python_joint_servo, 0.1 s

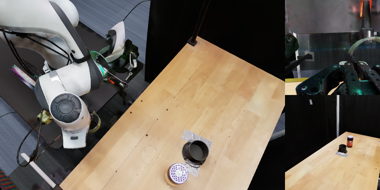R joints -19 -4 -7 -164 -10 148 -18, 260 -139 77, -24 0 -97, 0 100 0, 4. Camera 593 -157 807, -31 36 -88, 75 66 1
arm.servo_j([-0.326, -0.075, -0.113, -2.865, -0.166, 2.585, -0.309])
arm.gripper.move(0.004)

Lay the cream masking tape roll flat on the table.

arm.servo_j([-0.261, -0.012, -0.052, -2.768, -0.101, 2.523, -0.230])
arm.gripper.move(0.000)
